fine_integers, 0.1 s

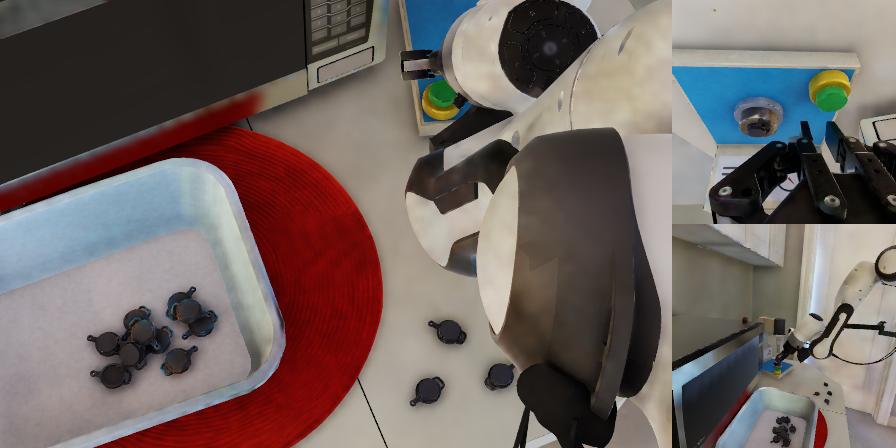R 744 -224 74, 56 -11 -82, 19 98 0, 21. Camera 162 90 954, 45 -14 -88, -31 -95 0
74441,-22387,7442,2447,25186,-734,2095

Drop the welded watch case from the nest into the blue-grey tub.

71659,-25219,8801,1910,24530,-711,3278
